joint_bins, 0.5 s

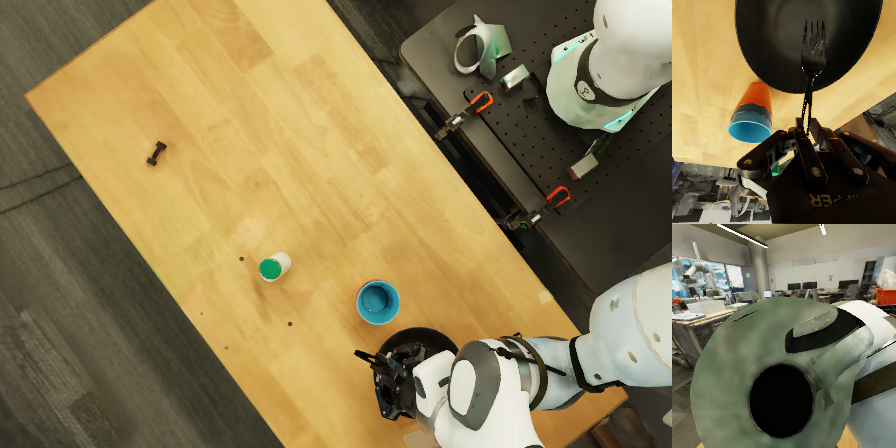R joints 51 37 -28 -115 -24 146 110, 587 181 141, 24 -41 -88, 88 48 1, 14. Camera 545 -34 1166, -3 -3 -100, -81 58 1

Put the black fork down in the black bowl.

128 128 129 129 128 126 129 0
